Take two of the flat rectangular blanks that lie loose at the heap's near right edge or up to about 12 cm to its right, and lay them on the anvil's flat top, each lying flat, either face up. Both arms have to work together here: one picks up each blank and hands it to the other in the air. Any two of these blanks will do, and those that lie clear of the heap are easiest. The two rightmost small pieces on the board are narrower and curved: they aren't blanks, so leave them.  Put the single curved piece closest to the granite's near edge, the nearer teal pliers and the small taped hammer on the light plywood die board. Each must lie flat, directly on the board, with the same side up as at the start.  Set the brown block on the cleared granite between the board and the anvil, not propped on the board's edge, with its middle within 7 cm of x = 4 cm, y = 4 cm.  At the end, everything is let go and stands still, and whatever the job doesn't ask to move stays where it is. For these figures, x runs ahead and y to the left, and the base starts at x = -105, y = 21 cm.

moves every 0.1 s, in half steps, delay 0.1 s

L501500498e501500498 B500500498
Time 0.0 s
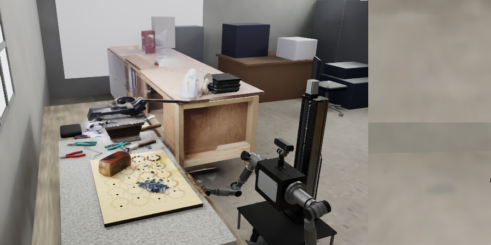C519 R489892788429565473468504595092e608853837 L571908612430567475467502594093e694856650 E500493

L497498497497504501500e503500492
L496496488493506502500e505498485
L497496480490508503500e509496476
L495494473488510504500e513494469
L495492466485512505500e514492461
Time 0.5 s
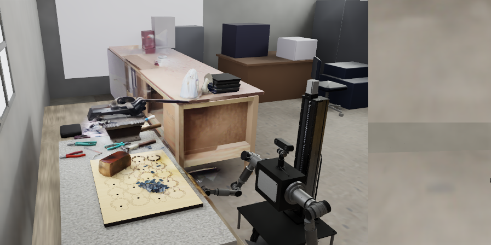C519 R489892788429565473468504595092e608853837 L570908608428565474471506595093e695855646 E500493

L495492462483514507500e516488455
L496490458481516506500e519486447
L497486454478520507500e521480442
L499482449476522506500e521476437
L505480446475522506500e522470433
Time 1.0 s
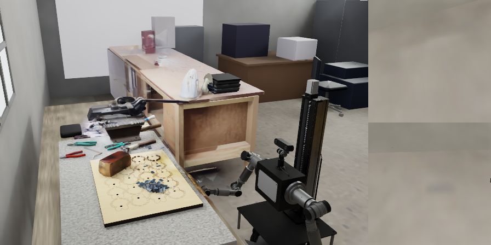C519 R489892788429565473468504595092e608853837 L569905597422556474482520596093e699852634 E500493

L505476444475524506500e521464429
L510472444473528505500e520458426
L512466443473530505500e520450426
L517462442473530505500e516444425
L519454443473530505500e515438429
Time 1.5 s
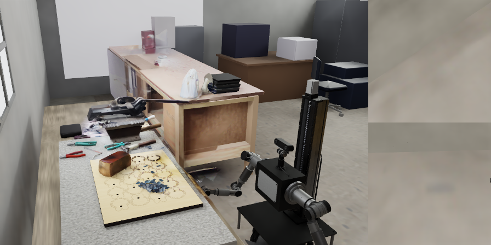C519 R489892788429565473468504595092e608853837 L572897579413545482506546589093e705839612 E500493

L524448445471534502500e513430428
L529440444473532503500e511422429
L531434450471534502500e507416434
L535426451475536499500e501410439
L537418456473536499500e497404444
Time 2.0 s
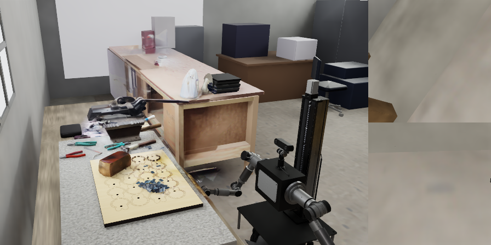C519 R489892788429565473468504595092e608853837 L578883565408540497527566571093e708821595 E500493

L540412461475536499500e494400451
L541406468475538497500e490398458
L541398474475538497500e487394466
L543392481476536496500e484394473
L545386488477536494500e482394481
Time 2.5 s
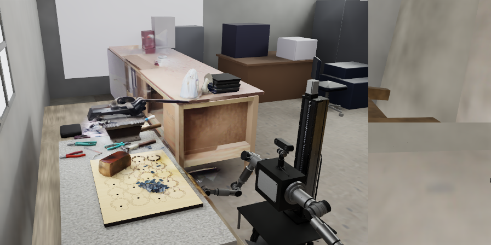C519 R489892788429565473468504595092e608853837 L591855554413545521550579537093e706791582 E500493

L544386497479538493500e474394489
L543384505481536493500e470396495
L544382514482536491500e473406503
L539374521482534491500e471404511
L536380530482534491500e469406516
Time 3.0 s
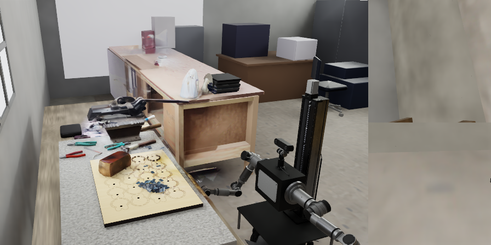C519 R489892788429565473468504595092e608853837 L603822555427556539562579503093e699763580 E500493

L536382534484532490500e467412522
L536390541487530489500e465418526
L534396546487530489500e468424531
L533400550487528489500e469430533
L530408553489526490500e471436534
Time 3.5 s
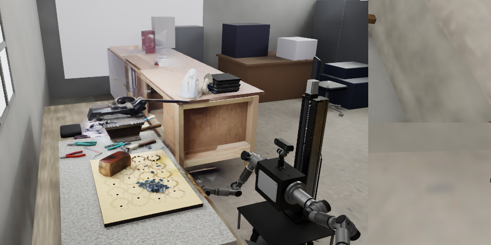C519 R489892788429565473468504595092e608853837 L612793564444568549566571476093e690741586 E500493

L528416553489524490500e471444534
L526424552491522490500e473450535
L523432549493518489500e473458533
L520442545493516489500e475466529
L517452542495516492500e480470527
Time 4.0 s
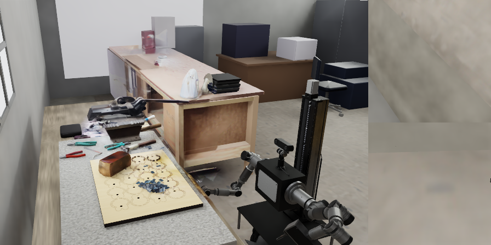C519 R489892788429565473468504595092e608853837 L620769579464578551565560454093e682726596 E500493

L514462537496512494500e485476524
L511472529498510495500e489480519
L510478520497508497500e489490513
L505490510e495494507
L501500503e497500501
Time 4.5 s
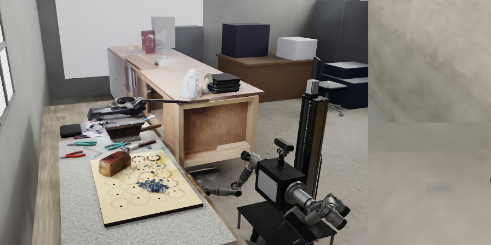C519 R489892788429565473468504595092e608853837 L623760587473581551563555446093e678720601 E500493

L499502502
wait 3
R498500506e501500504
R491498518504500506500e501500515
R485494537509498512500e504500531
R479490558512496515500e504498548
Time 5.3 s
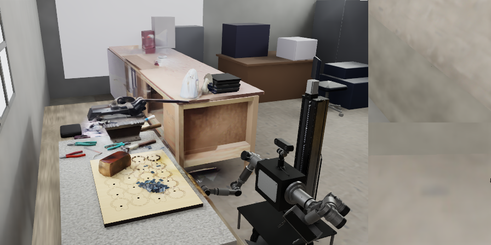C519 R488891791427564475468501595092e608853840 L623759587473581551563555446093e679720602 E500493

R475484574517496519500e503494563
R473478586522496523500e504490576
R474470597525492526500e509482588
R475462604526490528500e511474598
R482456608530488530500e514464607
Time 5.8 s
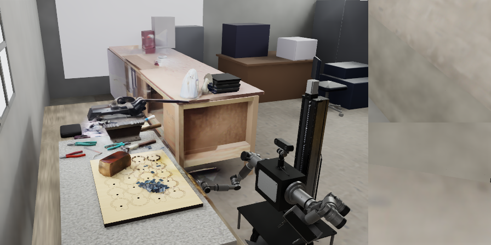C519 R481885813416551481465476591092e610849859 L623759587473581551563555446093e679720602 E500493

R489450607533486531500e517452612
R497442603534482529500e518438615
R505436598536478530500e518424615
R514430592538478531500e519408611
R525426584539476527500e520394605
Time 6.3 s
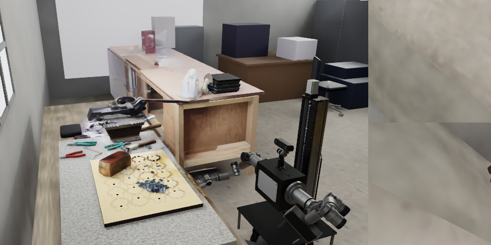C519 R479868841407530479464439570092e614833889 L623759587473581551563555446093e679720602 E500493

R533424574540472525500e518380596
R538422565538472524500e514368584
R544418554538470524500e514362567
R550418544539470521500e508350554
R554416539534472517500e504344537
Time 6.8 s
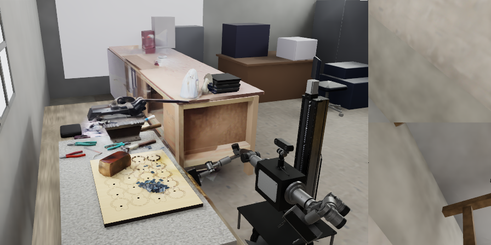C519 R488848856409519464468413536092e618803911 L623759587473581551563555446093e679720602 E500493

R556414529534470517500e500342519
R554410522533470516500e496346501
R554410511531470515500e488350485
R550414503529472515500e485356471
R546414495527474514500e483366458
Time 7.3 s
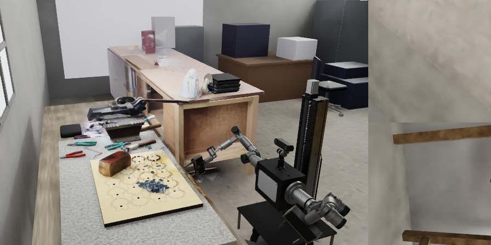C519 R504822863420519443480402496092e617758913 L623759587473581552563555446093e679720602 E500493

R545414488526474511500e483376447
R540418483522476510500e483388441
R536424477519478511500e481402436
R533430474519478511500e481416434
R529438472518480509500e484428437
